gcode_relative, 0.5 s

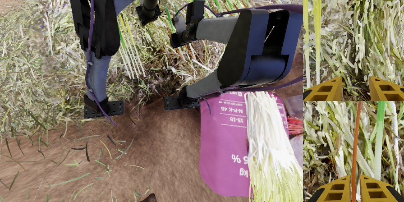R 349 -204 165, 54 16 -83, 26 -96 -2, 7. L 435 -54 217, 40 4 -92, 34 -94 10, 29. Camera -83 -2 655, 19 -7 -98, -10 -99 5

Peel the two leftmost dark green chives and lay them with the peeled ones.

T1 G91 G1 X-28.6 Y47.7 Z4.0 A-0.1 B-0.5 C4.8 S1.5
T2 G91 G1 X19.7 Y-47.0 Z-7.5 A-1.7 B-2.8 C-4.1 S30.3
